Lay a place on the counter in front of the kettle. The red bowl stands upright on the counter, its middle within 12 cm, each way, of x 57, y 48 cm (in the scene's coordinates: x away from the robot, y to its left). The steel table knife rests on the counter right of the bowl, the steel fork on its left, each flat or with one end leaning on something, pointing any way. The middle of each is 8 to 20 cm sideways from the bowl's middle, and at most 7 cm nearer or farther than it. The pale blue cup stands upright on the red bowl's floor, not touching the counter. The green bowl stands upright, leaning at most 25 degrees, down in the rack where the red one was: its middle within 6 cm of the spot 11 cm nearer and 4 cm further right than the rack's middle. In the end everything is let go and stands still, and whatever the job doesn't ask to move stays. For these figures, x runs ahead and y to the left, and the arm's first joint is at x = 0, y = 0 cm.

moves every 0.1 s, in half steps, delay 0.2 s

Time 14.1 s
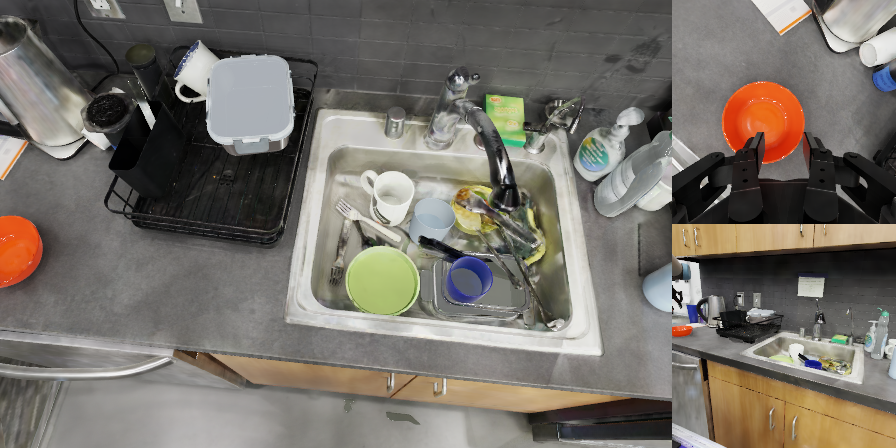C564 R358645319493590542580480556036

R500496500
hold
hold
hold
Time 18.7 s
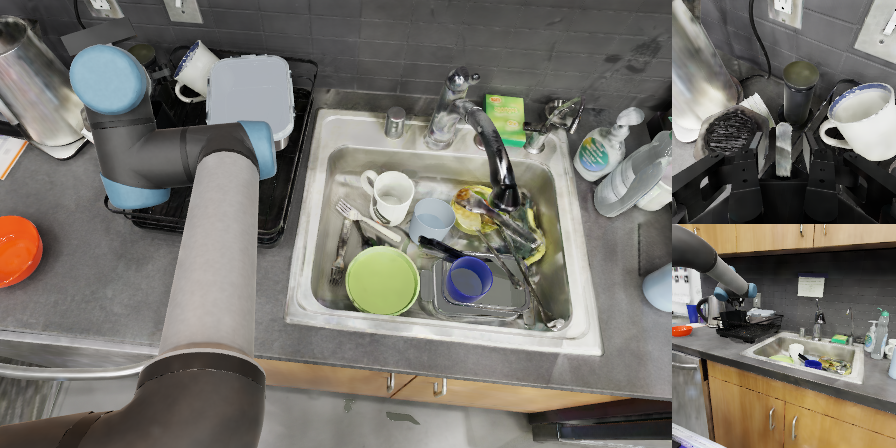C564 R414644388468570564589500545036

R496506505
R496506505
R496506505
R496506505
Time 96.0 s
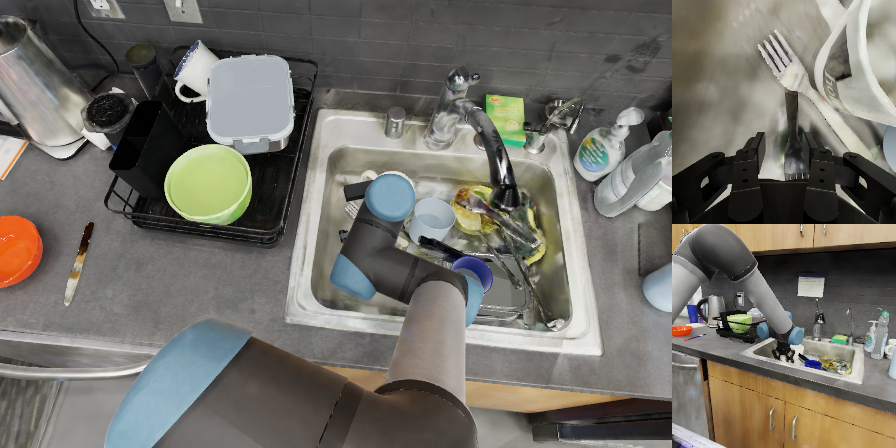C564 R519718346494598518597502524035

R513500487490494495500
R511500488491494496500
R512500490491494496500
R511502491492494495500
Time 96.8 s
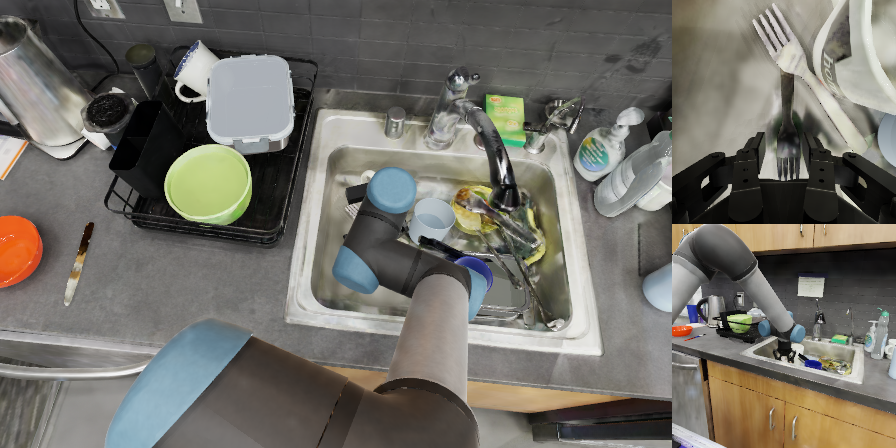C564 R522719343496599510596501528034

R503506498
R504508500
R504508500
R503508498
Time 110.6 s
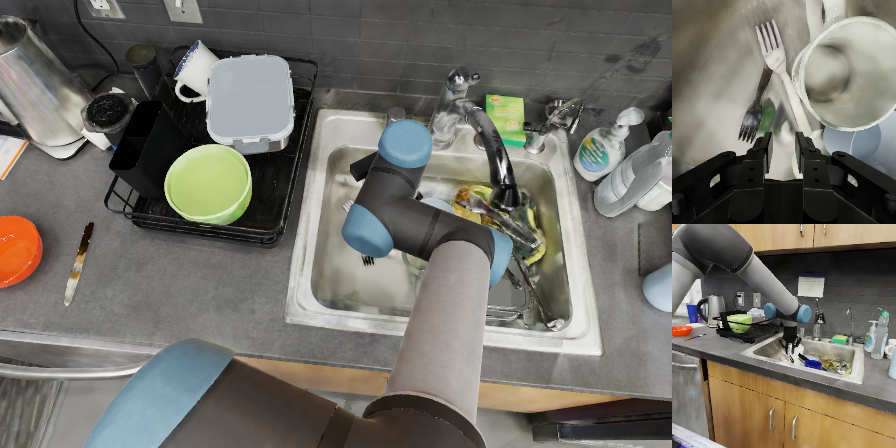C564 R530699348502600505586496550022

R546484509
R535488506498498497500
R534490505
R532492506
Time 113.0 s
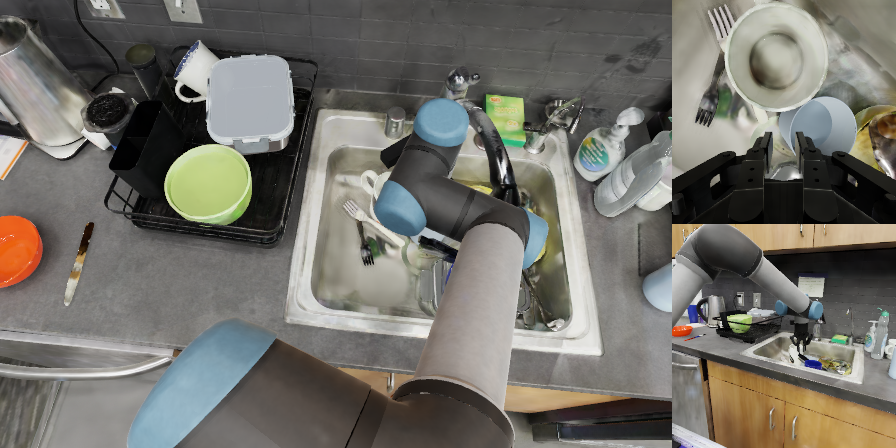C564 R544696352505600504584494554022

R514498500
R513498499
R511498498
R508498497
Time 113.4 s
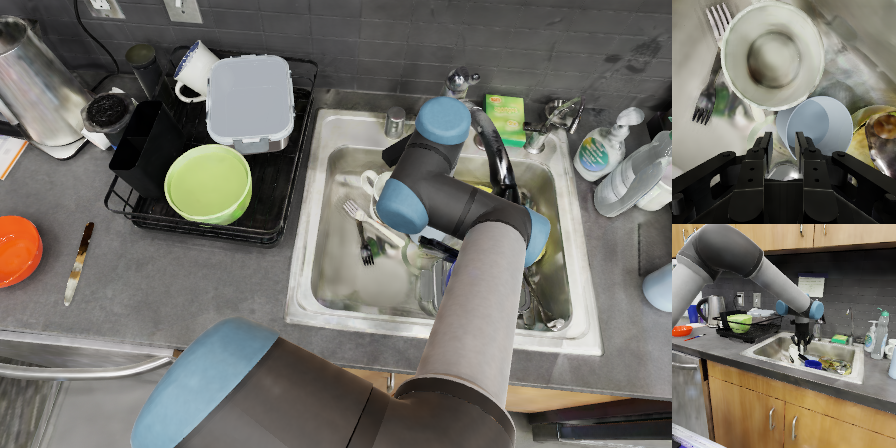C564 R545696352505600503584494554022

R508498497
R506498498
R505498497
hold
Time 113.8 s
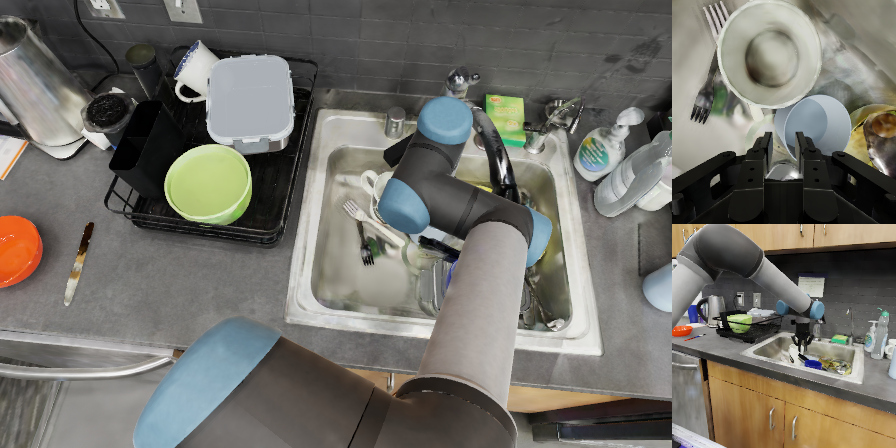C564 R546696352505600503584494554022

hold
hold
hold
hold
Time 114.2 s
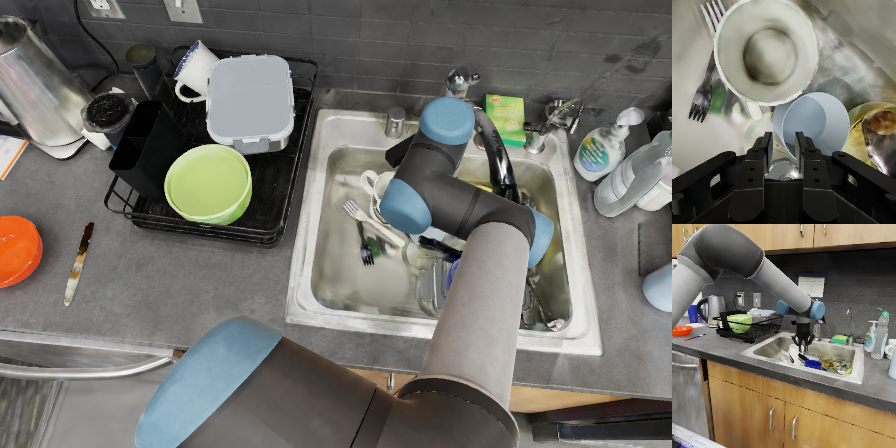C564 R546696352505600503584494554022

R498506501
R498514501
R498520501
R498526501
R498530501
R498532501
R498532501
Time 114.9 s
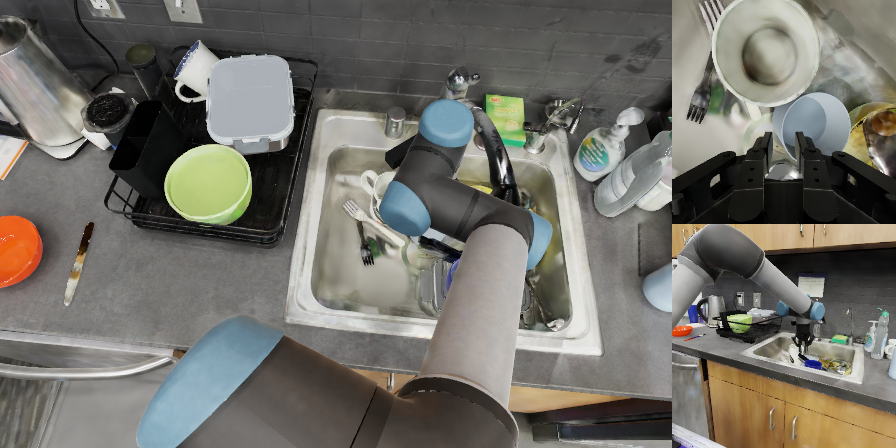C564 R546697352506600504584493554022

R498530501
R497528499
R497526499
R499526498
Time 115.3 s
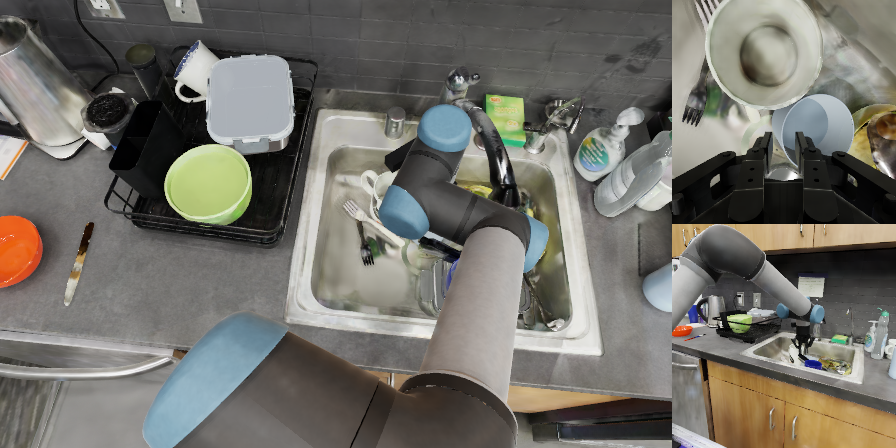C564 R546700352506600504584493554022

R499524498
R499522498
R499520498
R500520500
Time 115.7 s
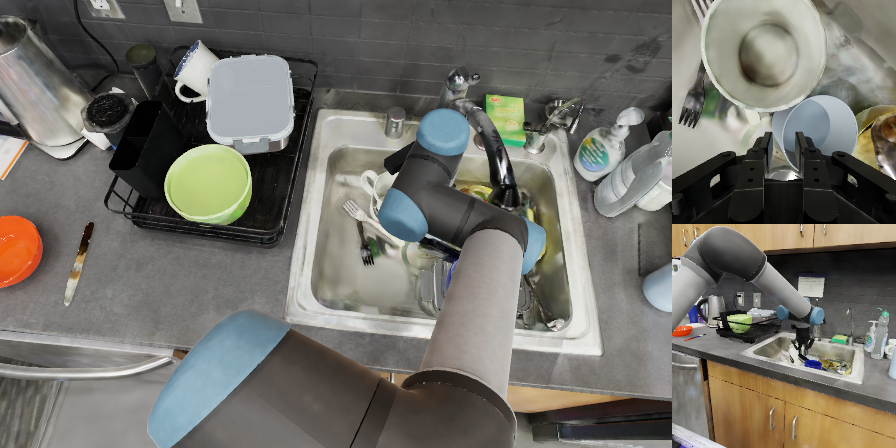C564 R546702352506600504584493554022

R500518500
R500518500
R500518500
R499518498
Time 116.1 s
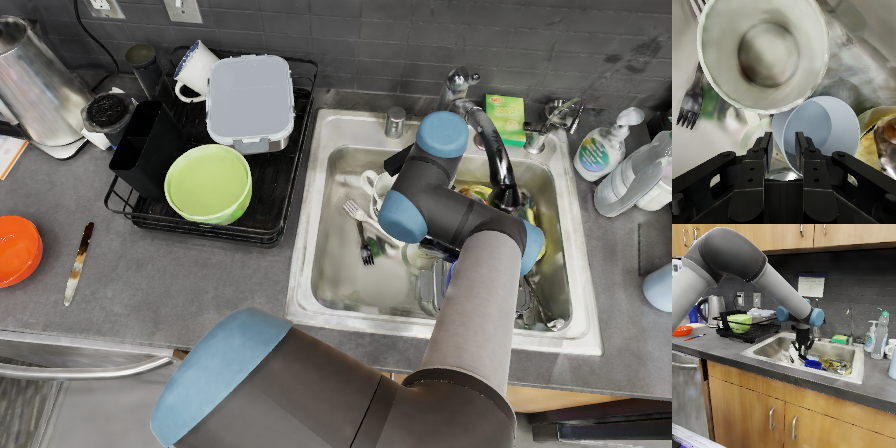C564 R546703352506600504584493554022

R499518498
R499518498
R499518498
R499518498
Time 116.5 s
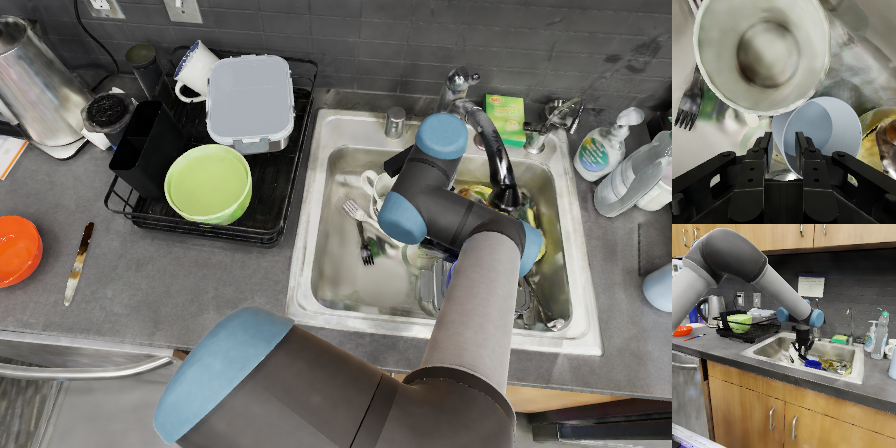C564 R546704352506600504584493554022

R499518498
R500516500
R500514500
R500512500
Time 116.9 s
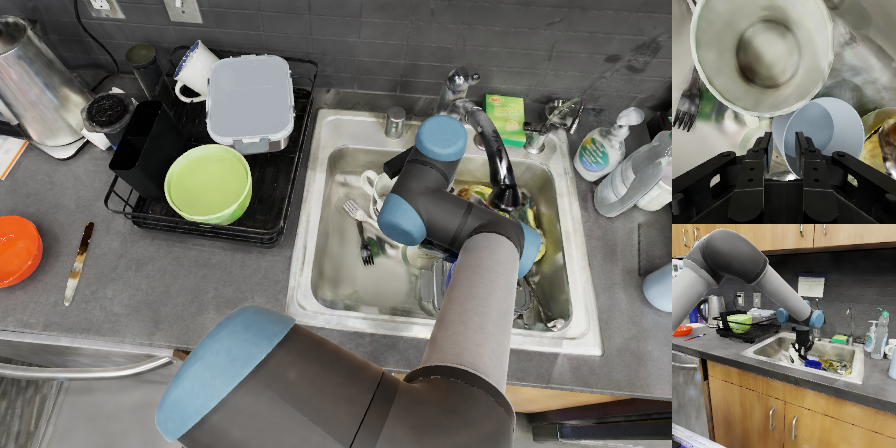C564 R546705352506600504584493554022

R500510500
R500508500
R500506500
R500504500
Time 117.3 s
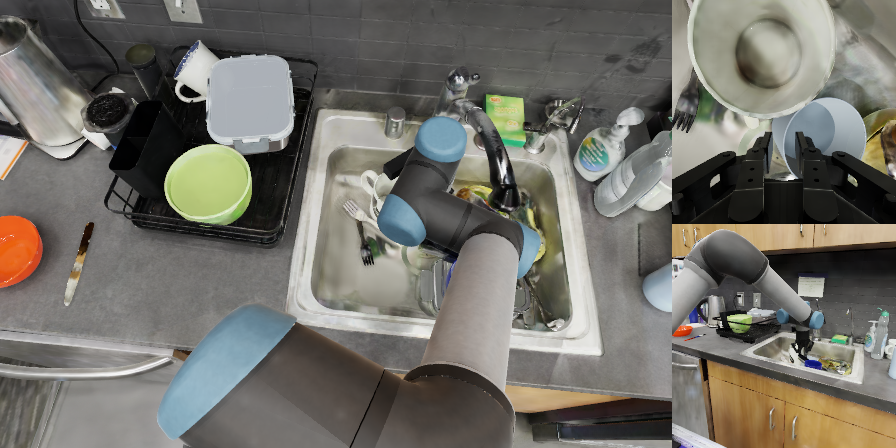C564 R546706352506600504584493554022

hold
hold
hold
hold
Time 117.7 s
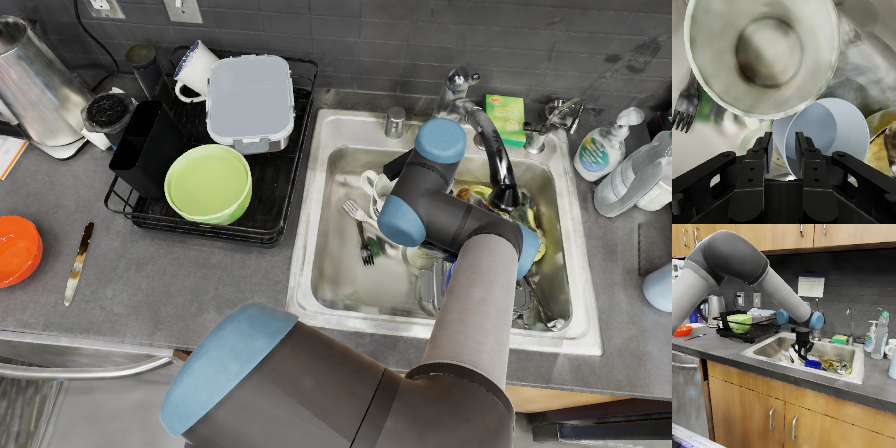C564 R546707352506600503584494554022

hold
R498498501500500500478
R500498500500500500478
R500498500500500500478
hold
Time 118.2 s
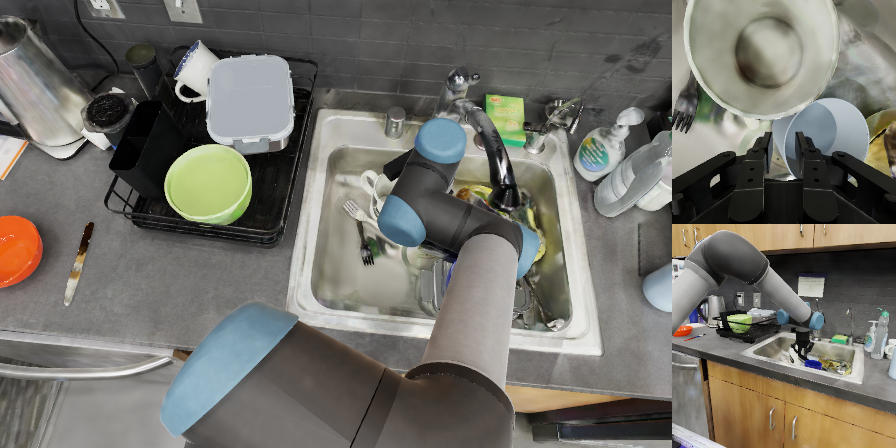C564 R546707352506600503584494554022

R500500500500500500489
R499496498500500500495
R497472492500500500495
R495448484500500500495
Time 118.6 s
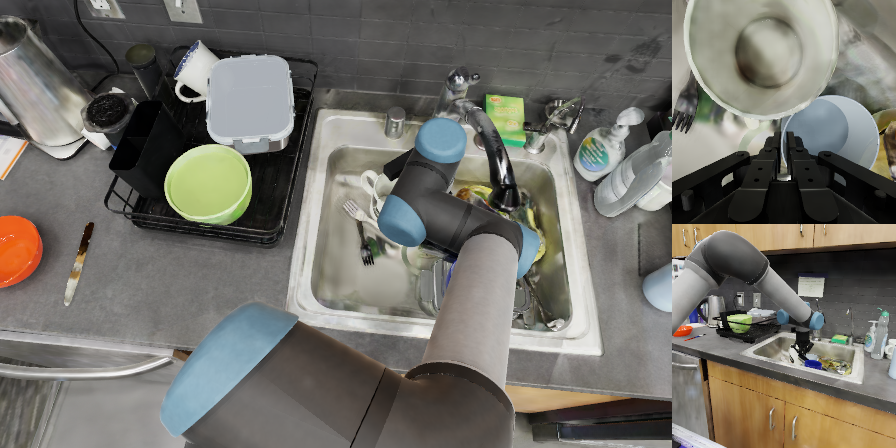C564 R546707352505600503584494554005

R494416480
R495392477
R491368478
R488352481
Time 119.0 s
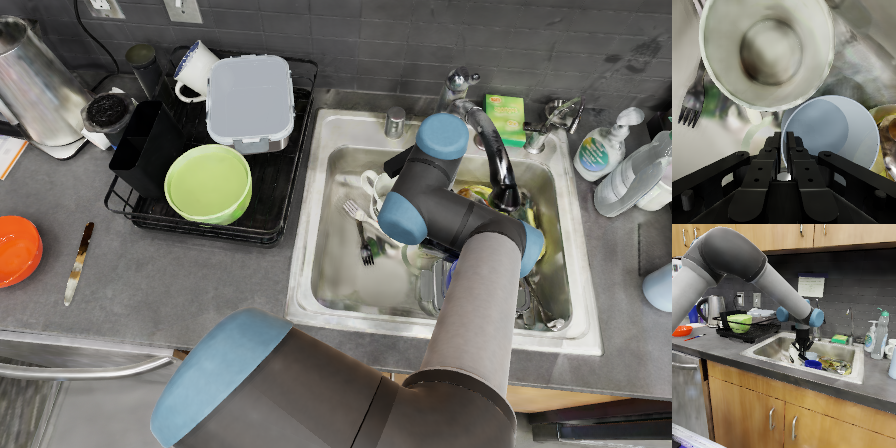C564 R546699350505600503584494554005

R466342476
R446336470
R418340460
R428378465
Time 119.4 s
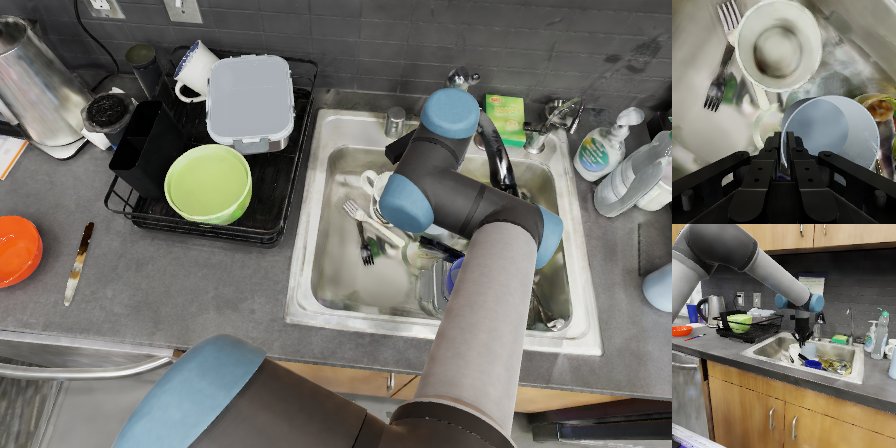C564 R543681348505600503584494554005

R412384459
R401388452
R385382445
R406406456
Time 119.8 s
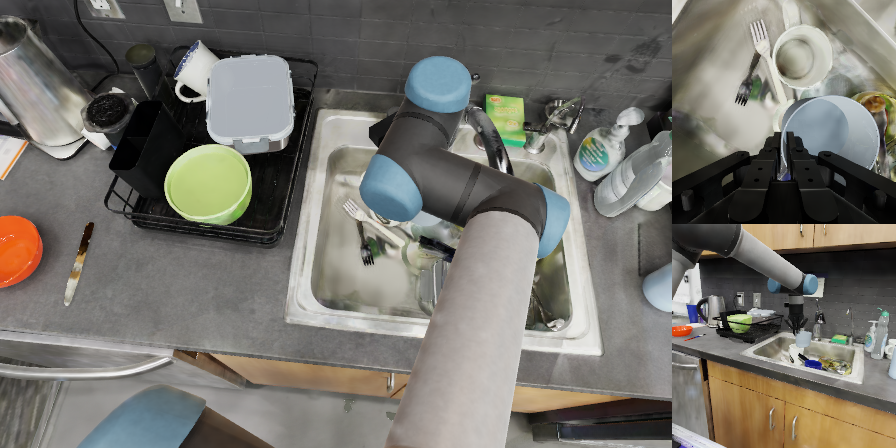C564 R533666343505600503584494554005

R400402450
R394398449
R383386442
R406408453
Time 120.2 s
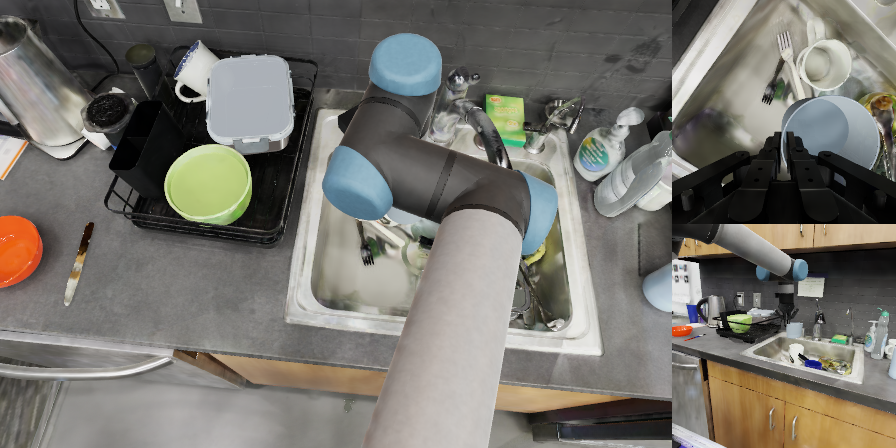C564 R522656338505600503584494554005

R400402450
R396398448
R383386442
R406406453
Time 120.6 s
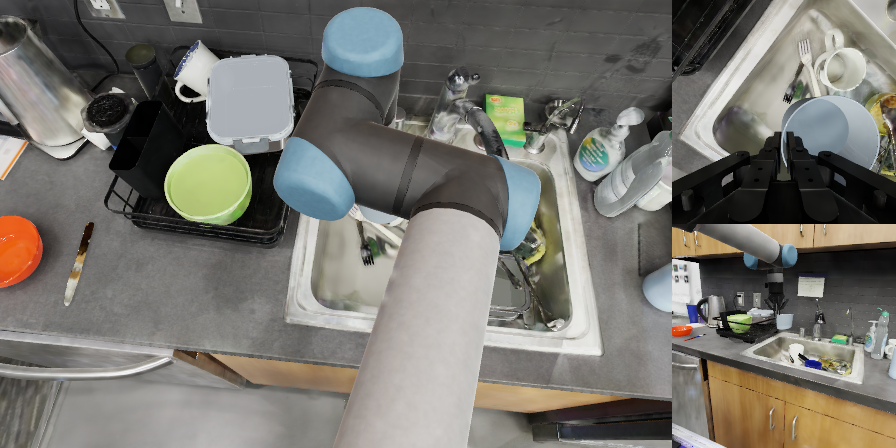C564 R508643332505600503584494554005

R401400452
R397394449
R384382443
R407404455
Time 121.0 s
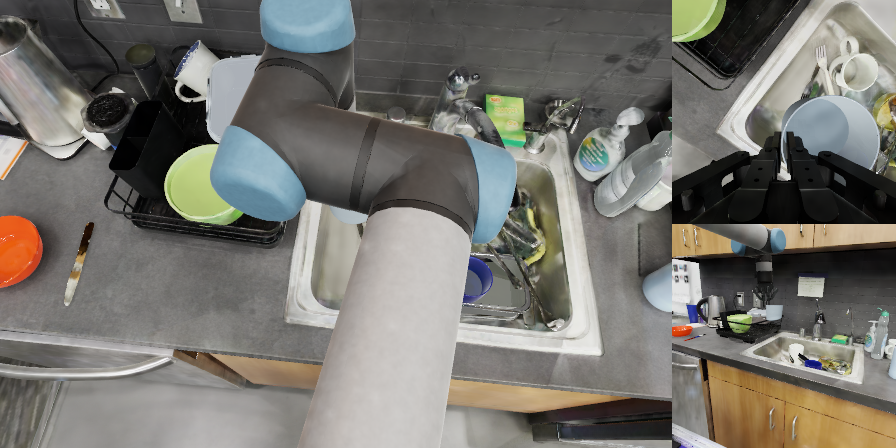C564 R498632327505600503584494554005

R401398452
R396394448
R384384443
R406406453
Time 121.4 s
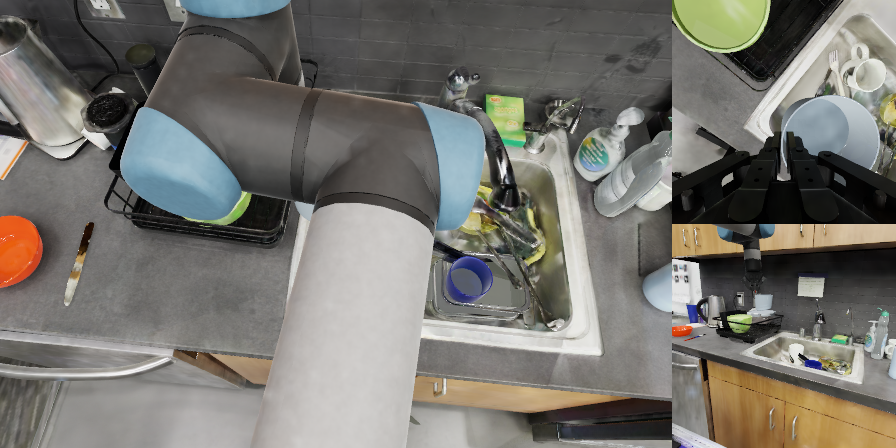C564 R485620321505600503584494554005

R401400452
R396394448
R417414458
R440436469
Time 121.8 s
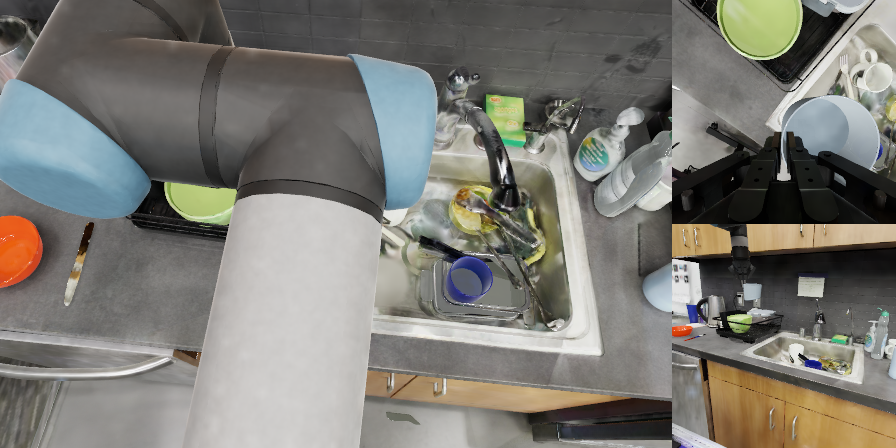C564 R473608316505600503584494554005

R466460479
R483478487
R492488491
R496492493
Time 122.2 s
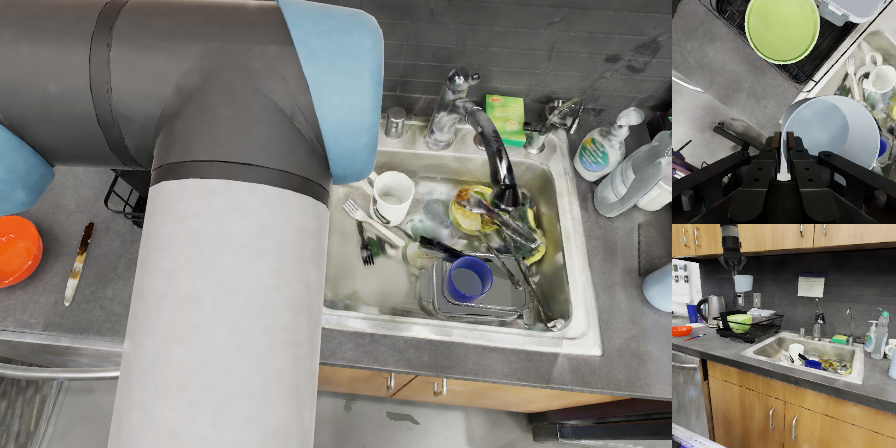C564 R466601313505600503584494554005

R497494495
R498496497
hold
hold
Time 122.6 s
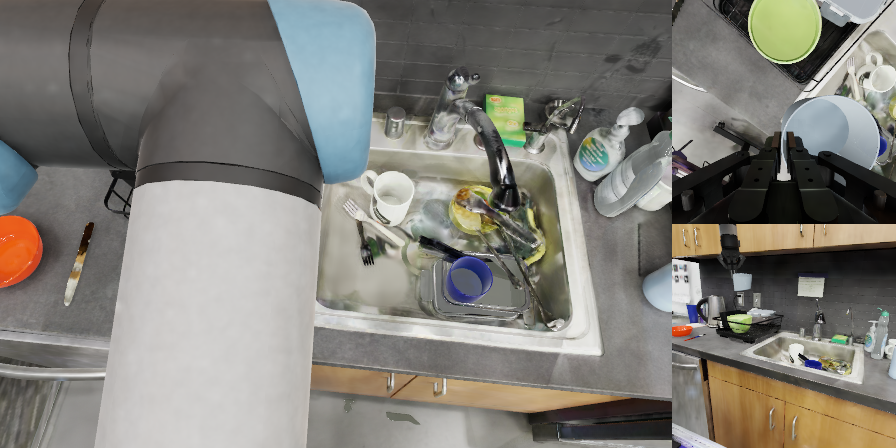C564 R466600312506600503584494554005

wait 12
R481512515
R420538549499494506495
R326578591496486509495
R210630622494480513495
R241614603496482512495
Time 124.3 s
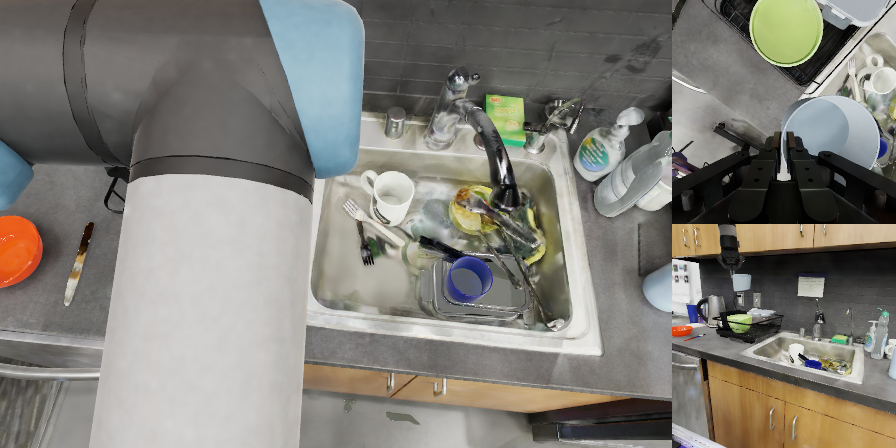C564 R457604317504600503583495556005

R297588572496486509495
R231624561495482510495
R289598541495486508495
R182656529490480511495
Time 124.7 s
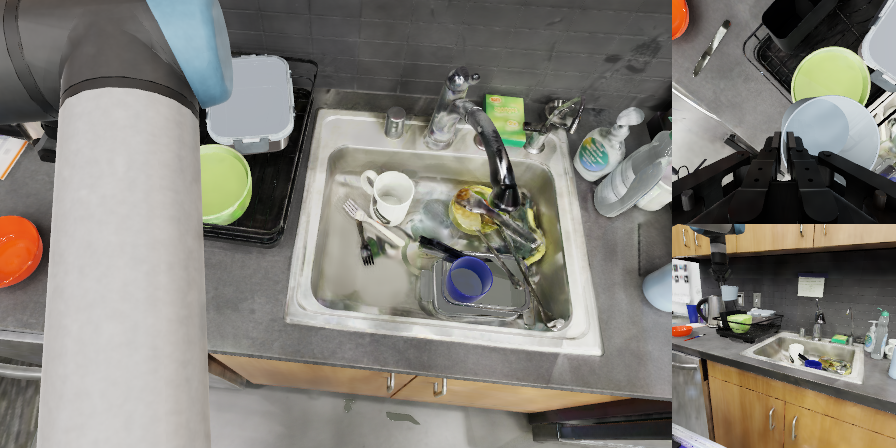C564 R431616327500600501579500561005

R242626514491484508495
R302598505494488506495
R237638477491486508495
R294608477494488506495
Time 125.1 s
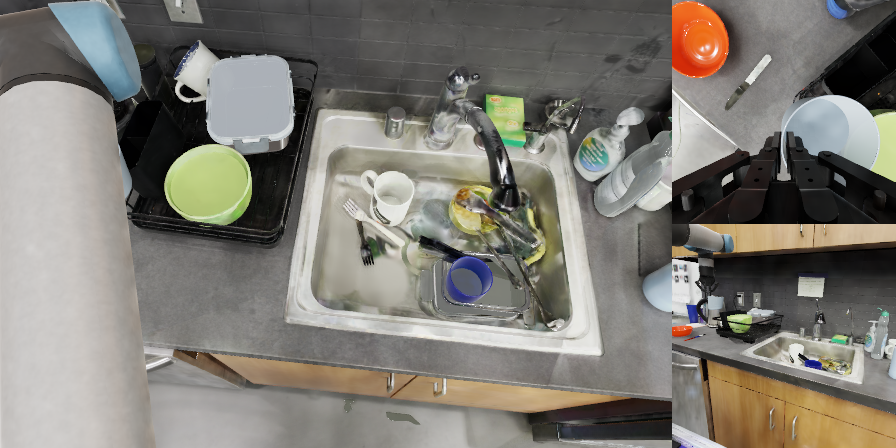C564 R399632331496600497575505566005

R221654445490484506495
R282622451493488504495
R261640429490486504495
R323604441493490504495
